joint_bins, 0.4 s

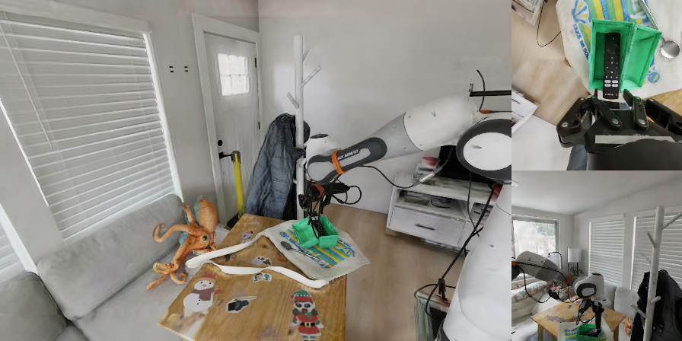R joints -16 -3 -8 -125 -4 125 28, 488 -226 87, 3 -6 -100, 76 65 -2, 62. Camera 251 590 619, 50 -78 -36, -85 -52 -6

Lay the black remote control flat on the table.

128 129 128 128 128 128 128 178
